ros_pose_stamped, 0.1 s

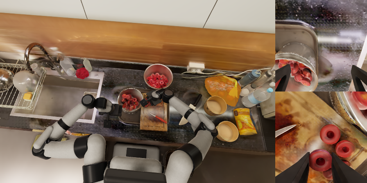R 438 -73 82, -12 17 -98, 80 60 0, 31. L 316 175 188, 4 -2 -100, -1 100 -2, 89. Camera 54 5 1173, 39 2 -92, 8 -100 1
right_pose: {position: {x: 0.4378, y: -0.0726, z: 0.0822}, orientation: {x: -0.442, y: -0.891, z: -0.047, w: 0.093}}
right_gripper: {position: 0.0311}
left_pose: {position: {x: 0.3155, y: 0.1753, z: 0.1882}, orientation: {x: -0.006, y: 1.000, z: -0.010, w: 0.021}}
left_gripper: {position: 0.0891}

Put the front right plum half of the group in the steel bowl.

right_pose: {position: {x: 0.4639, y: -0.0795, z: 0.1332}, orientation: {x: -0.468, y: -0.879, z: -0.068, w: 0.065}}
right_gripper: {position: 0.0274}
